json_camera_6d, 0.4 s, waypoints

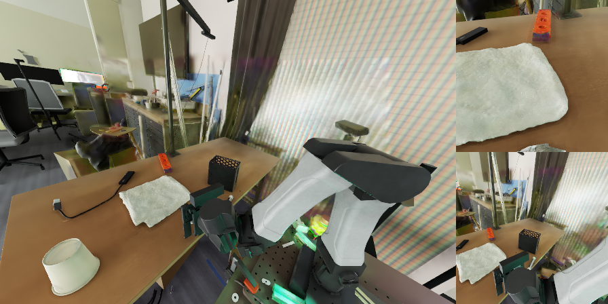R -120 222 446, -66 -14 74, 75 -16 64, 67. Camera 438, 12 -89 -43
{"arm": {"position": [-0.120, 0.222, 0.446], "rotation": [-0.031, -0.978, -0.208, 0.755, -0.159, 0.637], "gripper": 0.067}}

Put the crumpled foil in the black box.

{"arm": {"position": [-0.116, 0.242, 0.464], "rotation": [-0.050, -0.973, -0.223, 0.765, -0.181, 0.618], "gripper": 0.067}}
